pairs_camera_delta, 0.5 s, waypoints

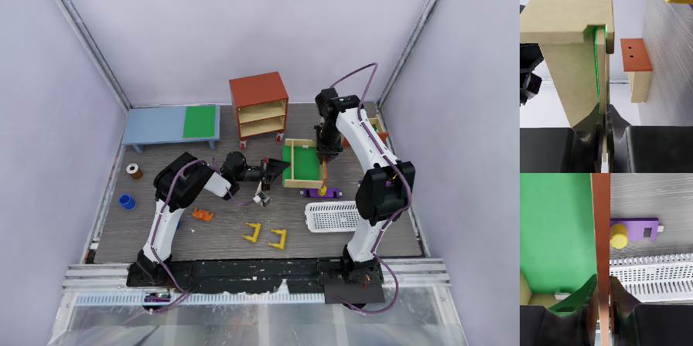R 211 -45 906, 3 35 93, 100 4 -4, 8. L 93 -23 955, 100 4 -4, 1 49 87, 4. Camera 929, -1 -51 -86

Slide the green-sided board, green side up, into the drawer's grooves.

R: position x=-1 y=+0 z=+0 rotation rx=+0.0 ry=-0.1 rz=+0.0 grip=-8 | L: position x=+9 y=+1 z=+2 grip=-4
